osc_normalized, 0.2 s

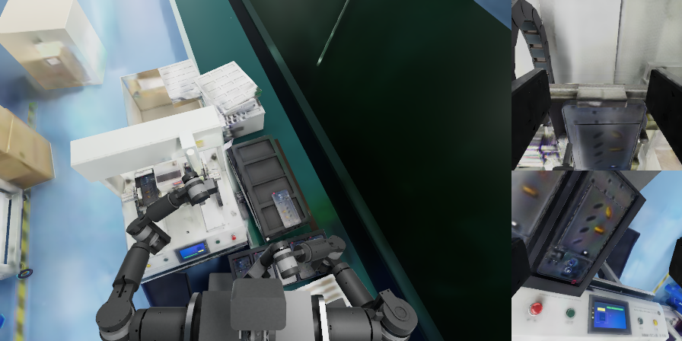R 162 11 167, -18 28 -94, -74 60 32, 86. L 489 248 180, 14 5 -99, -35 94 0, 57. Camera 60 12 1284, 46 -1 -89, 0 -100 1

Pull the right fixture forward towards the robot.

[0.000, 0.000, 0.000, 0.000, 0.000, 0.000, -1.00, 0.082, 0.038, -0.151, 0.000, 0.000, 0.000, -0.31]
